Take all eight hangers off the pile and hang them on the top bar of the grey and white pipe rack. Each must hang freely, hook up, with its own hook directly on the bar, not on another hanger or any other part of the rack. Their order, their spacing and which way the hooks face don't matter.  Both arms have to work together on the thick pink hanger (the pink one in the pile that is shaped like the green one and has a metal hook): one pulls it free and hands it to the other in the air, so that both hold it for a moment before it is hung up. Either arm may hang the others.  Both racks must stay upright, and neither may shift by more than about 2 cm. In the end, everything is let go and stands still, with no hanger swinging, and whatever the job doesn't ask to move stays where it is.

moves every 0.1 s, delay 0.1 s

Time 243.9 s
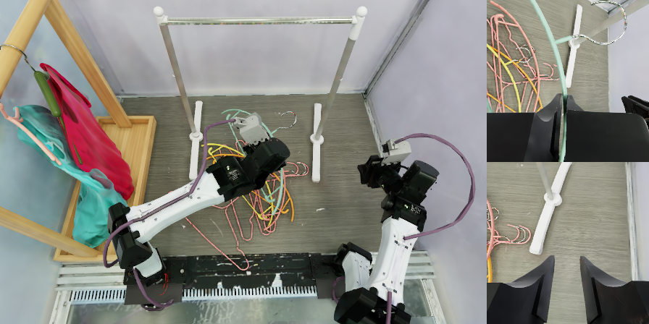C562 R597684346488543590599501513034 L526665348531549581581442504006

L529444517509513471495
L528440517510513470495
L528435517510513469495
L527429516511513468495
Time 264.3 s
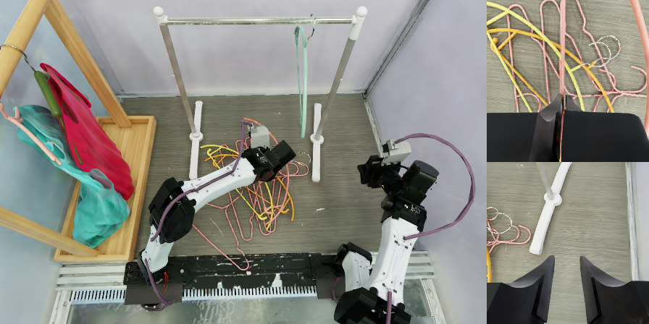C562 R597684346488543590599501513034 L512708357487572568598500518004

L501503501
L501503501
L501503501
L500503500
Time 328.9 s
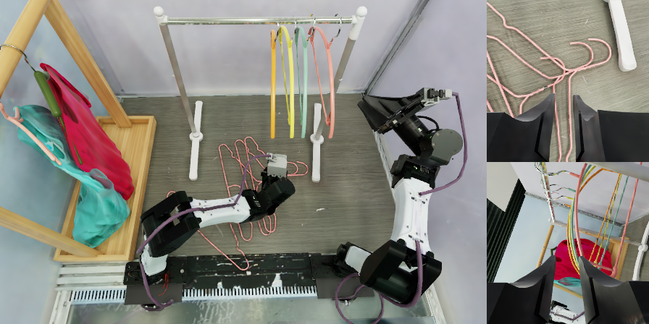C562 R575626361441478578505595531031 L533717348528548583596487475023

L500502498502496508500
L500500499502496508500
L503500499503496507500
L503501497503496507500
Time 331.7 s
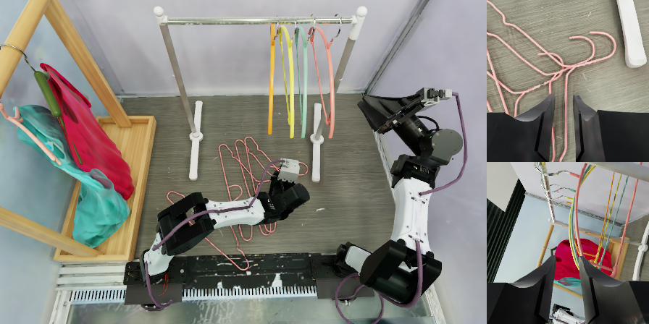C562 R575626361441478578505595531031 L536720346519549585598500478023

hold
hold
L501510499
L502517499499500500500
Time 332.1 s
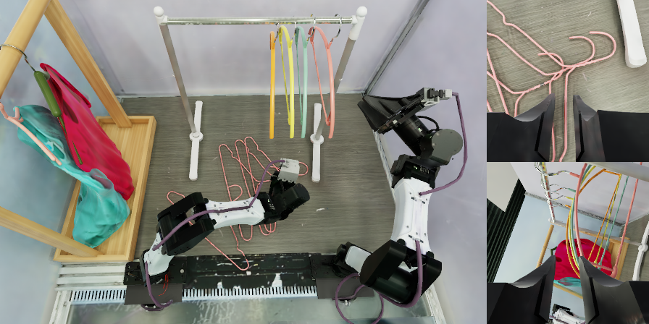C562 R575626361441478578505595531031 L536720346519549585598500478023

L502521499
L502519499
L503513499499500499500
L504508500
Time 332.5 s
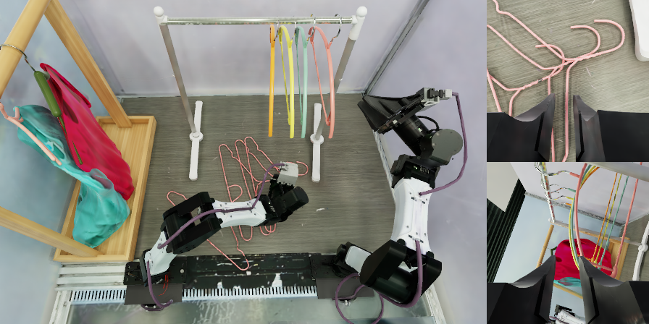C562 R575626361441478578505595531031 L535726346518551584598502479023

L504505500
L504505500
L503507500
L503508500
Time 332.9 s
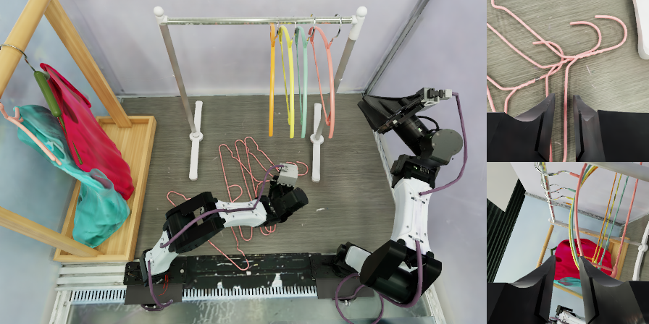C562 R575626361441478578505595531031 L536729346518550584598501479023

L502508500
L502504500
L502501500
L503499499
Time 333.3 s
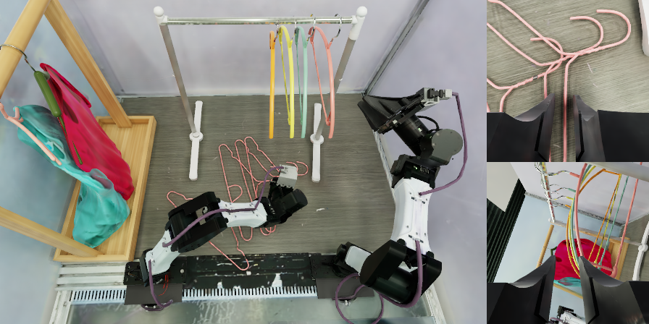C562 R575626361441478578505595531031 L536731346518551584598501479023

L502499499
L502499499
hold
hold
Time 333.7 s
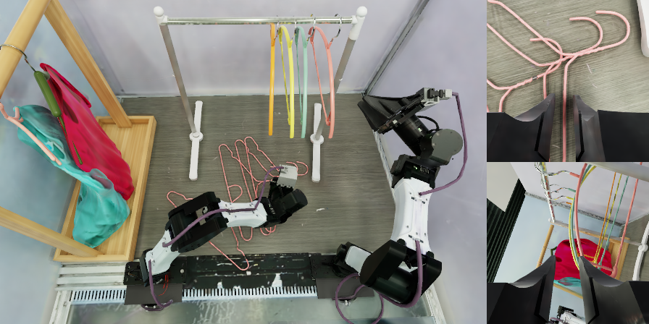C562 R575626361441478578505595531031 L536731346518550585598501479023

hold
hold
hold
hold
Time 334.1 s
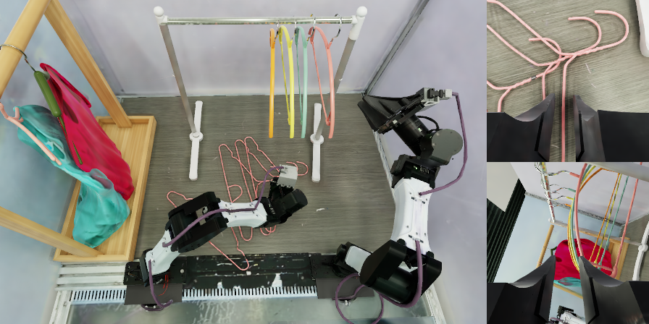C562 R575626361441478578505595531031 L536731346518551584598500479023

hold
hold
hold
L500499500500500500477
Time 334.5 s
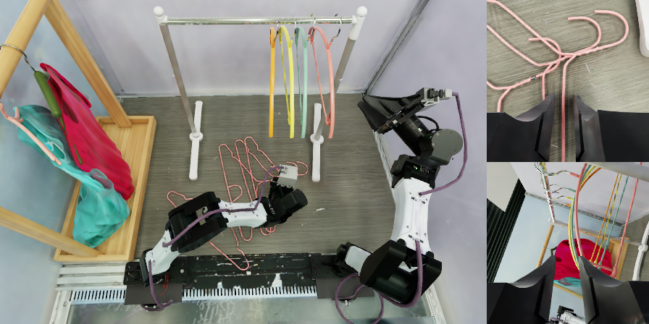C562 R575626361441478578505595531031 L536731346518551584598500478023

L500499500500500500477
L500499500500500500486
hold
hold
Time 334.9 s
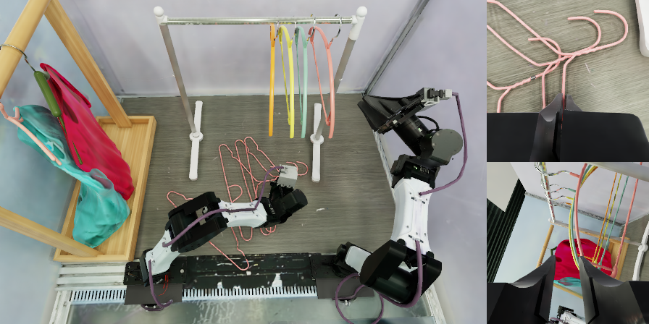C562 R575626361441478578505595531031 L537731346519551584598500478003

hold
L500492500
L500484500
L500476500
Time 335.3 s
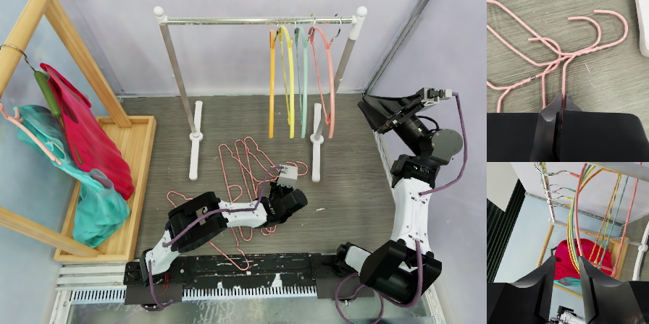C562 R575626361441478578505595531031 L537731346519551584598500478003

L500468500
L500456500
L503446502
L504438502501500497497
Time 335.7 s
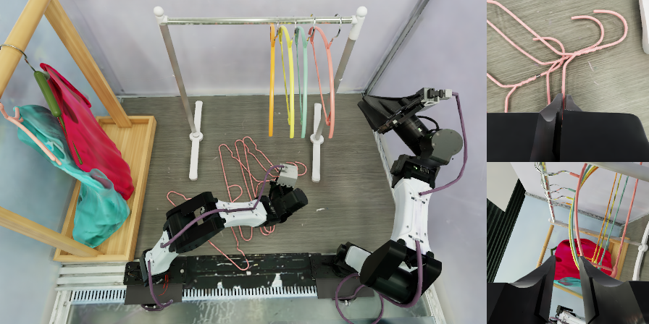C562 R575626361441478578505595531031 L535728345517552583598503478003

L504437502502500497497
L502452501
L500467500
L499479500
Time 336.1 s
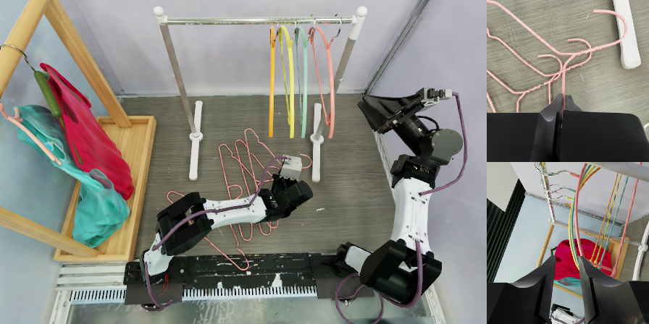C562 R575626361441478578505595531031 L537716346518551584598500478003

L499483500
L501482501
L502481501
L503481501501500497497
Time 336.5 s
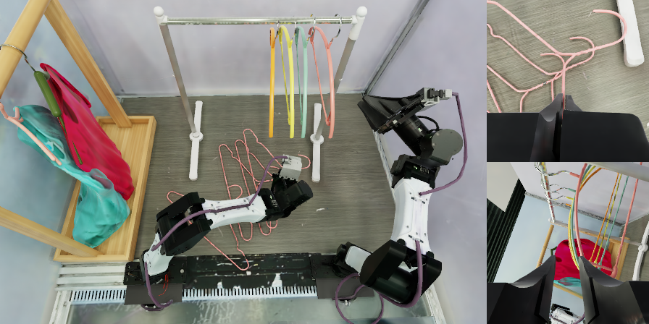C562 R575626361441478578505595531031 L536716346517552584598502478003

L502483501501500497497
L501488501
L500495500
L500502500
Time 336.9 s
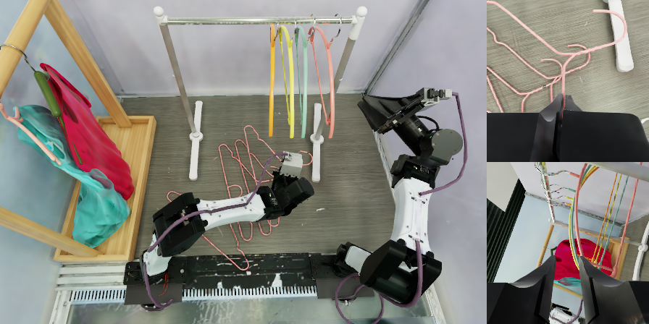C562 R575626361441478578505595531031 L537710346519550584598500478003

L500505500
L500504500
L500504500
L500504500
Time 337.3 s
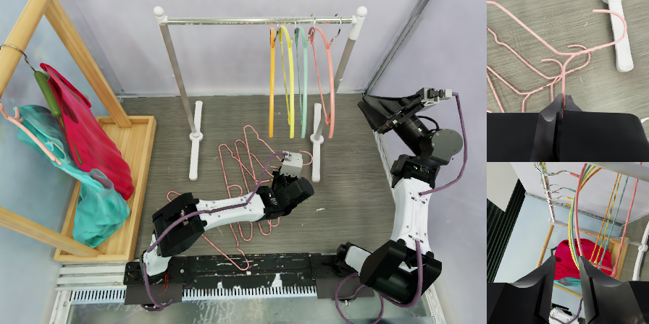C562 R575626361441478578505595531031 L536710346519551584598500478003

L501504500
L501504500
L500504500
L500504500
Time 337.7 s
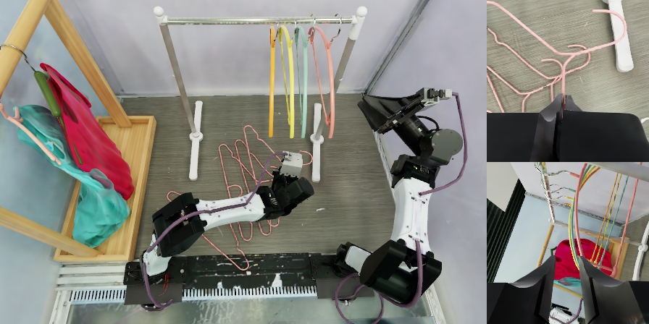C562 R575626361441478578505595531031 L536710346519551584598500478003

L500504500
L500504500
L490500500500500498497
L480497500501501495497
L471494500501501492497
L466485500502502489497
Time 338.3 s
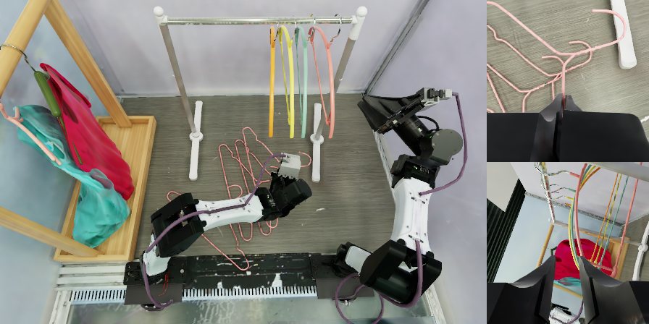C562 R575626361441478578505595531031 L534713345519552583597500478003

L466472505504502484497
L464468506505503482497
L462469505506504482497
L463469505506504482497
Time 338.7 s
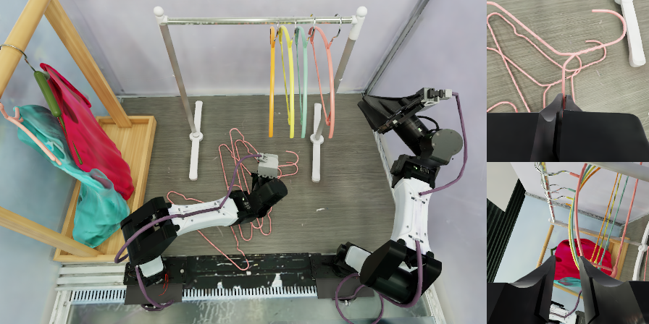C562 R575626361441478578505595531031 L521709344525548584597489478003

L470473504505505483497
L466467505506506480497
L460462505506507477497
L457456506507507474497
